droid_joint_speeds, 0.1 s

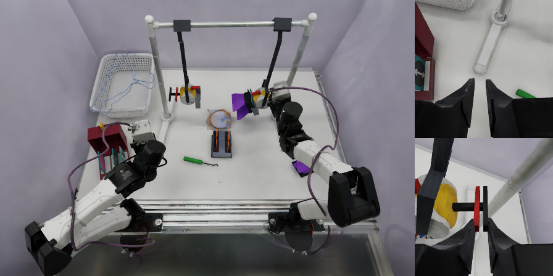R joints 15 76 41 29 17 -25, 421 -253 221, 99 -3 -11, 2 -90 44, 17. L joints -44 42 36 -31 -48 -34, 238 236 182, 90 17 -41, 22 -97 8, 18. Camera -177 35 956, 50 0 -87, 0 -100 0

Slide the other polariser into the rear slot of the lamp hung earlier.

[0.02, 0.07, 0.03, 0.09, 0.04, -0.22, 1.00, 0.66, -0.28, 0.05, -0.11, 0.64, 0.46, 0.79]
